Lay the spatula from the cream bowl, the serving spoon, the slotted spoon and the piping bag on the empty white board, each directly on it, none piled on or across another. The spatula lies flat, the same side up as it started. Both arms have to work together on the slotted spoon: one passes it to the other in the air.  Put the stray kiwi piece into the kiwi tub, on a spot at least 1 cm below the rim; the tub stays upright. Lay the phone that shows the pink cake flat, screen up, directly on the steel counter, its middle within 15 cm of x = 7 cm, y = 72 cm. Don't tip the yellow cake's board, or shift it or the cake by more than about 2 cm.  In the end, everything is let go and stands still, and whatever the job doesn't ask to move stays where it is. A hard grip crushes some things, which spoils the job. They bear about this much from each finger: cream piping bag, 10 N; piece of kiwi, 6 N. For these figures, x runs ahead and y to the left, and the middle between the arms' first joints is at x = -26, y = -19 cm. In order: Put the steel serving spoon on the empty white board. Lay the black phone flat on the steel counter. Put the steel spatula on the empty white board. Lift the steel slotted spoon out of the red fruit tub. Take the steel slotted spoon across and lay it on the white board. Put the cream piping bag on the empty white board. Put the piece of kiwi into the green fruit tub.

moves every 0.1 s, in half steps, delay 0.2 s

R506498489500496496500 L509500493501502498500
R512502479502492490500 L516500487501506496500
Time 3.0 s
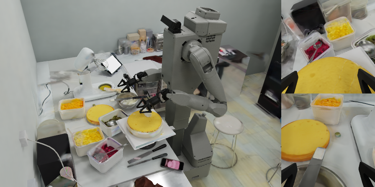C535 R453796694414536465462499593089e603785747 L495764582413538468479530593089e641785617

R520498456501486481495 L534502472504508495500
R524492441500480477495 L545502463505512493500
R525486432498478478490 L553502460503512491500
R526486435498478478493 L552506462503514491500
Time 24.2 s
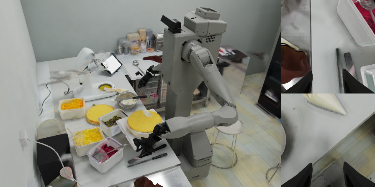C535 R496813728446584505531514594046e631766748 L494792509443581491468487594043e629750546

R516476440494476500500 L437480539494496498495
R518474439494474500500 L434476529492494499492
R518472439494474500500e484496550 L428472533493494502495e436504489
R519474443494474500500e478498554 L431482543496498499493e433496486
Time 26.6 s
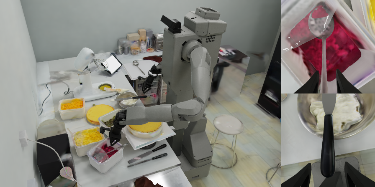C535 R504804694453583470486527595048e614767778 L451802537466593485482509598026e575729532

L497502503e493486495
L496496500
L491488497
hold
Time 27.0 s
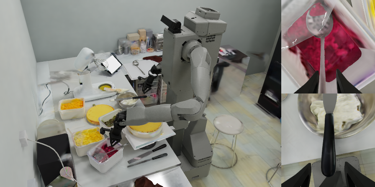C535 R505804693454583470486527595048e612766780 L451803538466593486483509598026e574728532

L504508501
L502504501
hold
hold
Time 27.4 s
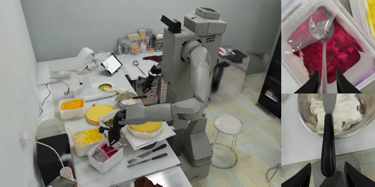C535 R505804694454583470486527595048e612766780 L450801538465593485483509598026e574728532

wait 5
R496506499 L500510496501500498500
R491512495 L496522492500500494500
R481526489502502501500 L495544485502500490500
R472536483 L489558490502502490500e458494510
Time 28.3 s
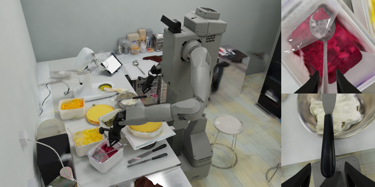C535 R504805694454583470486527595048e612767779 L450803536466593485482509598026e573728532

R469540485499502502500 L487558495500502494500e458490510
R471538487 L479544494
R481528489 L472520494
R489520490 L484518498
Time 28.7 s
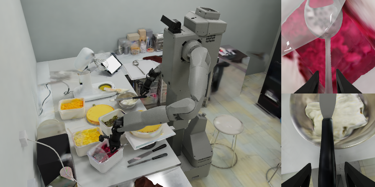C535 R499812691453583471487526596048e608771777 L451816534473595486483510598026e568728533

R494508493500502500460 L494512504500500500474e485490501
R498502495498500499460 L499506504500500500474e490488498
R501500496498500499466 L495496502500502500488
R500500500500500500472 L495496502502500501491
